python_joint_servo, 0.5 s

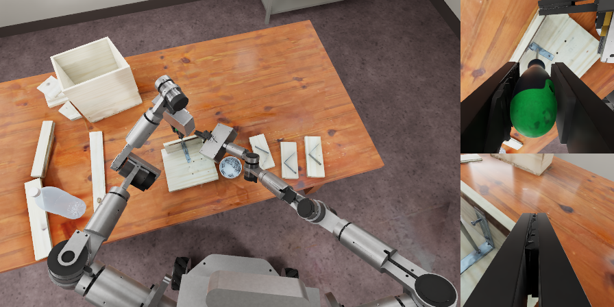R joints -18 115 146 -2 58 15 -134, 563 222 109, 47 76 -46, 88 -45 15, 0. L joints 4 80 -72 -64 -39 125 -13, 514 277 223, 1 1 -100, -55 -84 -2, 25. Camera 52 52 1172, 38 3 -92, 10 -100 1
right.servo_j([-0.311, 1.999, 2.543, -0.034, 1.015, 0.264, -2.331])
right.gripper.move(0.000)
left.servo_j([0.073, 1.405, -1.249, -1.126, -0.678, 2.184, -0.221])
left.gripper.move(0.025)

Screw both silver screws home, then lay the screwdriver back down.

left.servo_j([0.088, 1.381, -1.209, -1.148, -0.725, 2.160, -0.004])
left.gripper.move(0.000)
